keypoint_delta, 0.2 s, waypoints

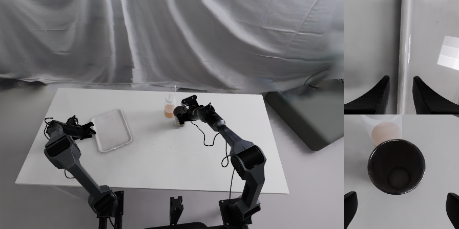R 96 864 557, -25 84 49, 90 1 44, 99. L -445 1000 511, 43 85 29, 77 -52 37, 26. Camera 1033, 1 84 54, 100 -1 0

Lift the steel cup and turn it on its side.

R485521516500500499498498502 L515468506483510507470506507
